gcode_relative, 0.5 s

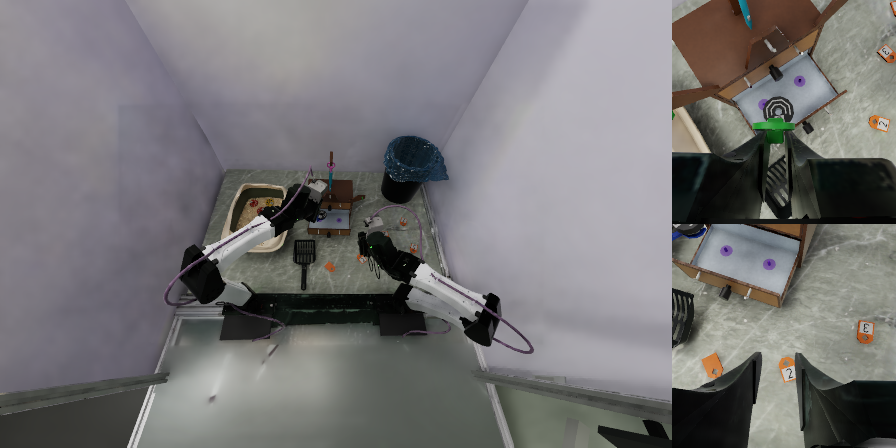R 219 -150 170, 82 27 -51, 31 -95 0, 35. L 330 38 222, 68 -49 -55, -58 -81 -1, 13. Camera -164 2 957, 50 -5 -86, -2 -100 4

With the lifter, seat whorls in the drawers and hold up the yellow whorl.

T1 G91 G1 X0.0 Y0.0 Z0.0 A0.0 B0.0 C0.0 S34.7
T2 G91 G1 X26.4 Y-40.1 Z-51.6 A-0.2 B0.0 C-2.6 S0.0
